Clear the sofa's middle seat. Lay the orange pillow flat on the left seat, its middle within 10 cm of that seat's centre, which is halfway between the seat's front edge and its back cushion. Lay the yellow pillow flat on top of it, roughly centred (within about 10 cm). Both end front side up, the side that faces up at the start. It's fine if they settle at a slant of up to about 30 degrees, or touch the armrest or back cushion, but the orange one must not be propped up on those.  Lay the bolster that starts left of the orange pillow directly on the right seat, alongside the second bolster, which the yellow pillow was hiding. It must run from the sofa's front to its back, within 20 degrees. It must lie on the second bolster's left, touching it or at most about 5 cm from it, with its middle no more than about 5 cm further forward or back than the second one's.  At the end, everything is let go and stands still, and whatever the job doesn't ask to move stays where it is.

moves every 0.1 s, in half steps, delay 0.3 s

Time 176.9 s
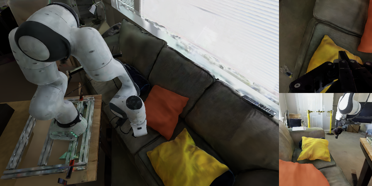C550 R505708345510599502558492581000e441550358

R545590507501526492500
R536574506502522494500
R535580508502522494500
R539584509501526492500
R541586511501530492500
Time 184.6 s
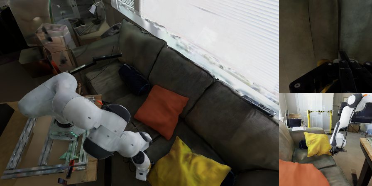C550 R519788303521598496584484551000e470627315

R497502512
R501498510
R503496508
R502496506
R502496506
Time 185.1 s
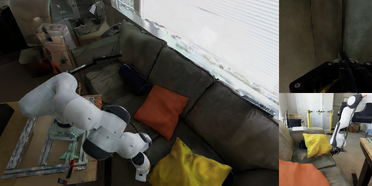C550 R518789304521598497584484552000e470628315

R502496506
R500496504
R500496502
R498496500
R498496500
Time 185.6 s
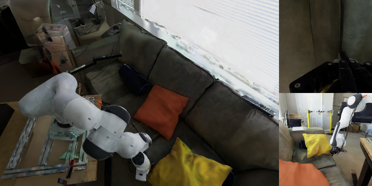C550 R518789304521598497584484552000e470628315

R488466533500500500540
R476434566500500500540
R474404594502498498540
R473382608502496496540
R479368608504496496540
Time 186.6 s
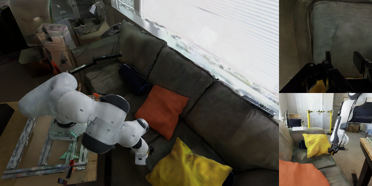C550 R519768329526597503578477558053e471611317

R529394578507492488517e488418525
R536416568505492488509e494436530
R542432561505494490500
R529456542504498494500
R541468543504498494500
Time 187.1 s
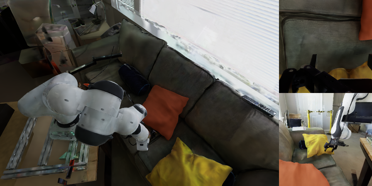C550 R524748347533594512570468563088e469597319

R551474547504498494500
R568476556503496492500
R561482542504498494500
R569488542504500494500
R577496541504500494500
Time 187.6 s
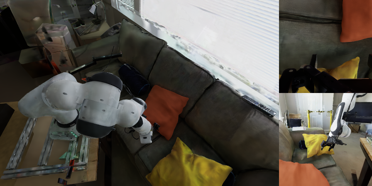C550 R531742357536592515565463567088e470593324

R587502544503500492500
R572506533502502494500
R574516535502502494500
R576522535502502494500
R587526538502502494500
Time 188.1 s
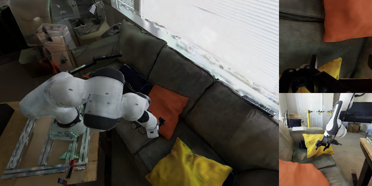C550 R543739366540590519559459569088e473594330

R572524527
R576530527502504496500
R580534529502504494500
R590538534502502494500
R574534525500504496500
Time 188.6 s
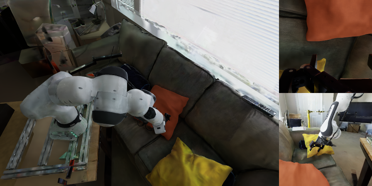C550 R554741374542588521555456571088e476599336

R574544525500504496500
R574554525500504496500
R582562529502504494500
R567554520502506496500
R565566518502506496500
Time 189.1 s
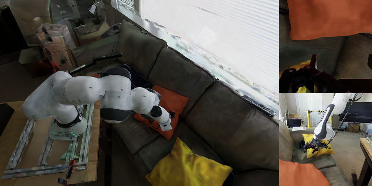C550 R566745381544587523551454573088e479606343

R565576516500504496500
R569586516500504496500
R569596516500504496500
R565604514500506496500
R551582507500506496500
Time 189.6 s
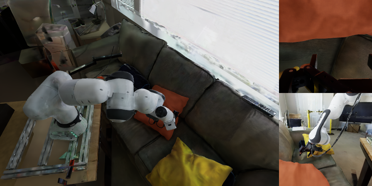C550 R576754387545586525550453573088e481618349

R544576501498508496500
R540572497500508496500
R534554496500506496500
R530554496500506496500
R526552494500506496500
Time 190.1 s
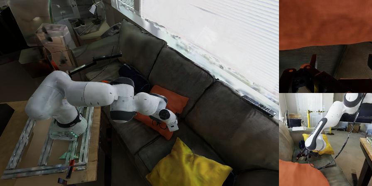C550 R582767390545586525549453573088e481633356

R524550494498506498500
R520542495498506498500
R520538495498506498500
R518534497500506498500
R516532495
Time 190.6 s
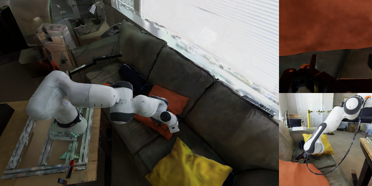C550 R585773390546585525549452573088e479643360

R514534495
R510536495
R510536495
R508532495
R506526496
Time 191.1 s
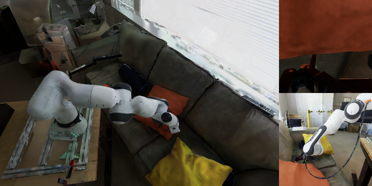C550 R587777391546585525549452572088e477649362

R504520496
R502516496
R502514496
R500508498
R500506498
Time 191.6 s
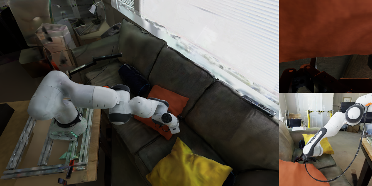C550 R588779390547585524549452573088e475654364

R498504498
hold
hold
hold
hold
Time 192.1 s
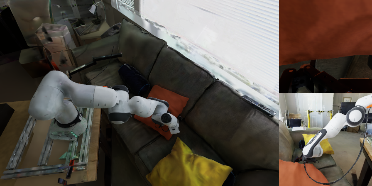C550 R589780390548585523552452571088e473656366

R470504500500506506500
R442506498503514512500
R414506498503520518500
R392506499506524524500
R378504498506528528500
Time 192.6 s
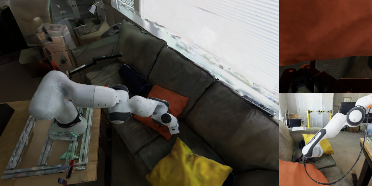C550 R587781390547585523553452570088e474654366

R370502498508530530500
R366498497508532530500
R364494497506532530500
R366490499506534528500
R364490503506534528500
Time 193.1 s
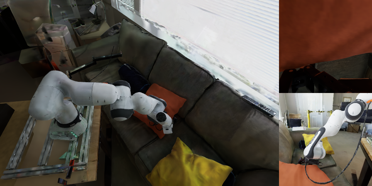C550 R573784389541589519568457559088e478646366

R364490505506534528500
R364490509504534526500
R369488515504532524500
R373484522503532522500
R408480526503524516500
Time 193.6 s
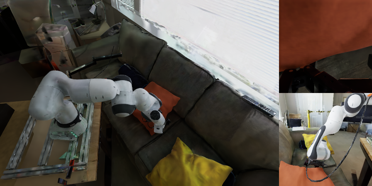C550 R554786387531594514584466543088e480637366

R418476529503522514500
R428474531501520512500
R430474531501520510500
R446474528501514508500
R454474527500512506500
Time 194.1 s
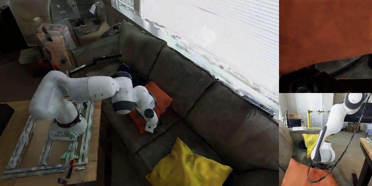C550 R538788388523597511592475530088e480632368

R460474525502512506500
R465472522502512504500
R469472520500512504500
R473472522500510502500
R473472522502510502500
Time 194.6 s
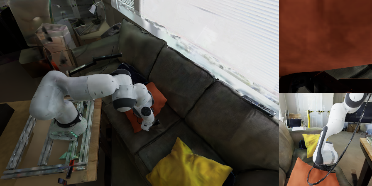C550 R529789390519598509595479525088e480631370

R475472524502510502500
R473472524502510502500
R481472523502510502500
R487472523502508502500
R491472521502506500500
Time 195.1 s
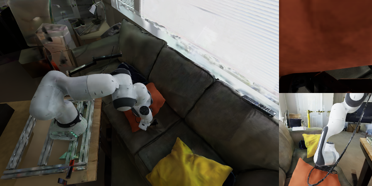C550 R526789390517598508596481522088e480630370

R495472520
R495472520
R495472520
R497474520
R499478516
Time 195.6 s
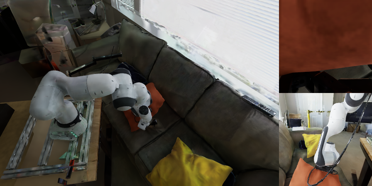C550 R524789391517598508596482520088e480629371

R501486510
R500494502
R502502496
R501506492
R501508492
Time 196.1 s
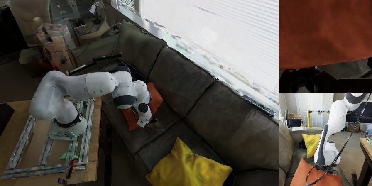C550 R524784394517598508596481519088e481627371

R501508492
R503508492
R503508492
R503508492
R502508494
R502506496
R502504498
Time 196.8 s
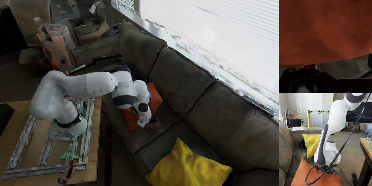C550 R524784394517598508597481518088e481626371

R504502500
R504502500
R506500500
R504500500
R504502500
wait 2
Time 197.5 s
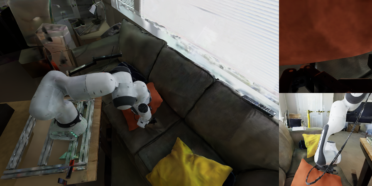C550 R524785393517598508597482518088e481627370

hold
hold
hold
hold
R514456493
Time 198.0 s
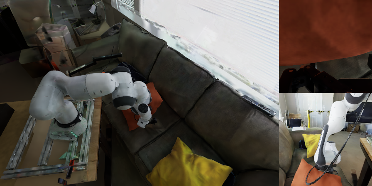C550 R524785393517598508597481518088e481625370

R525414486502498500500
R529370490506494502500
R520338499512490505500
R495324518521484511500
R477362516517488511500
R461364523519484513500
R444370540525480512500
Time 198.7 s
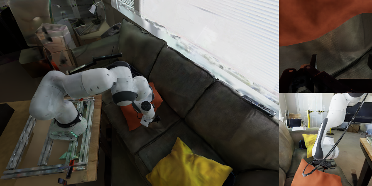C550 R533770394520597512595478522088e480614369

R436362560531474514500
R433354575535472514500
R433348579535468514500
R434358591533468512500
R430370601531468512500
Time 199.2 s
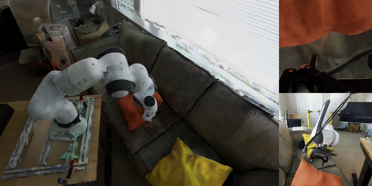C550 R529749403513595528592478531088e476593365

R434400600525472512500
R438426596519476511500
R446446588515480511500
R458464559511488509500
R462476563507492510500
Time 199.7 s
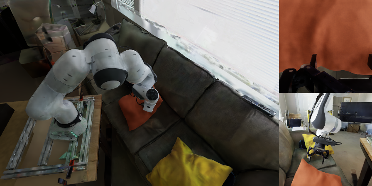C550 R522729422502589546587475544088e470579362

R467482570507494510500
R468484588507492512500
R475486572505496510500e492498539
R479496578505496510500
R481504581505496510500
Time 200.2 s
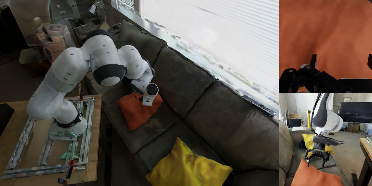C550 R517726434495586551583475549088e469577366

R482512589505496512500
R488512569503498510500
R487514571501498510500
R487516577501498510500
R484516587503498512500
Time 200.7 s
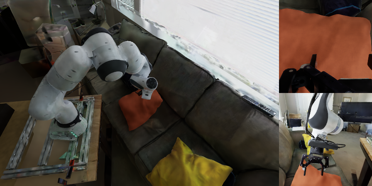C550 R513726449491585553582476553088e469580373

R488512569503498510500
R487518571503498510500
R485522575501498510500
R484524585501498510500
R486520567501500508500
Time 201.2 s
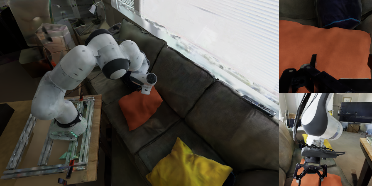C550 R511729462487584553581477555088e470585380

R485524571501500508500
R485528573501500508500
R485532583501500508500
R488526565499500508500
R484532569499500508500
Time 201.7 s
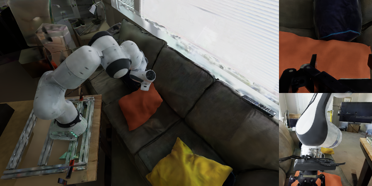C550 R508733475484583554580478556088e470591388

R483536573498500506500
R481540581500500506500
R484532565498502506500
R484536567498502506500
R484540569498502506500
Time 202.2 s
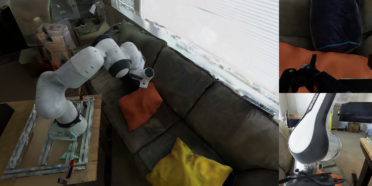C550 R504738488483582554579479557088e469599396

R483546579498502506500
R486536563498502506500
R484540567
R483542571
R483544575
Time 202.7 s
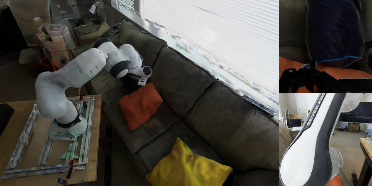C550 R501745500482582554579479558088e466608403

R486538563
R486536559
R489530551
R491526547
R493522541
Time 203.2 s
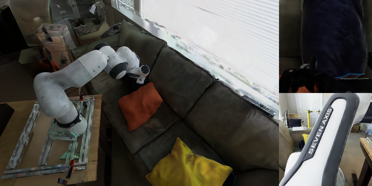C550 R498752511482582554579479558088e462618410

R492518535
R492516531
R492514527
R492512525
R491512523
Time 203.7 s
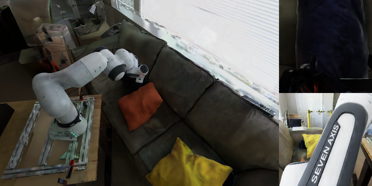C550 R497756517482582555579479557088e458625414

R489510523
R491508519
R493504512
R493502509
R494500504496502504500
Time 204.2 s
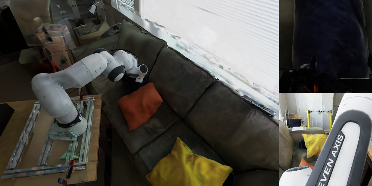C550 R496758520482582555579479557088e456629416

R494500504496502506500
R492500505496502506500
R492500505
R494500502
hold
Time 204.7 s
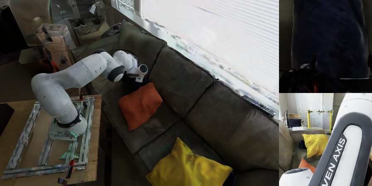C550 R496758521482582554580480557088e456630416

hold
hold
hold
hold
hold
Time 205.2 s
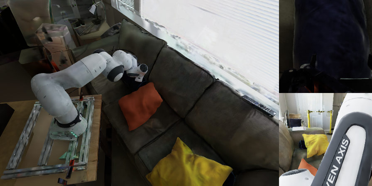C550 R495758521481582554580482557088e455631417

hold
R500504504
R499508508
R497512512
R497516514
R495518516
R497518516
R497518518
R499518518
R499518518
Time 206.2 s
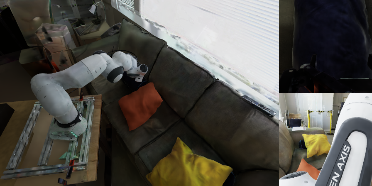C550 R494760523480582554580482557088e454634417

R501518518
R501518516
R501514516
R501514516
R501514516
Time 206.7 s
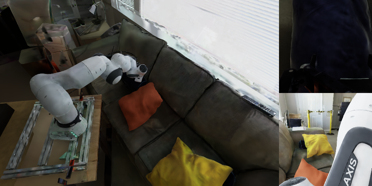C550 R493763526480582554580482557088e451639418

R501516516
R501518516
R501518516
R499520516
R500500500500500500500
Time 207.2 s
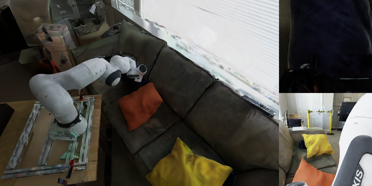C550 R493765528480582553580482557088e449644419

R500500500
hold
hold
R500500496500500500460
R498502496500500500460
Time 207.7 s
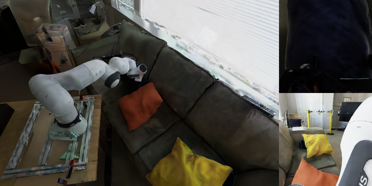C550 R493765530480582554580482557088e447647419

R498502496500500500460
R498504494500500500460
R497508492498500500460
R497510490498500500460
R497510490498500500460
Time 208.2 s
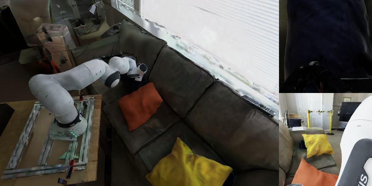C550 R493764530480582554580482557058e447647419

R499510490498502500460
R497512490498502500469
R497512490498502500471
R497512490498502500471
R497512490498502500472
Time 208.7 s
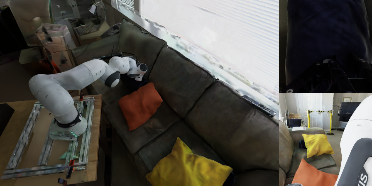C550 R493764530479582554580482557029e447645419

R497512490
R497512490
R497512490
R497512490
R497512490
R497512490
R497512490
R497512490
R497512490
R497512490
R497512490
R497512490
R501480482
R504448472
R508420461
R513392457
R515370453504500502490
R513358451508500503490
R511354447510500503490
